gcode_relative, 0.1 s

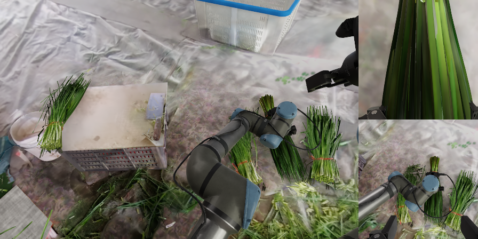R 383 -364 604, 48 -1 -88, -1 -100 1, 88. L 574 -454 16, 16 -18 -97, -9 -98 17, 87. Camera 16 8 1046, 60 2 -80, -11 -99 -11

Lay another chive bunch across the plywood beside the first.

T2 G91 G1 X0.0 Y0.0 Z0.0 A0.0 B0.0 C0.0 S83.6
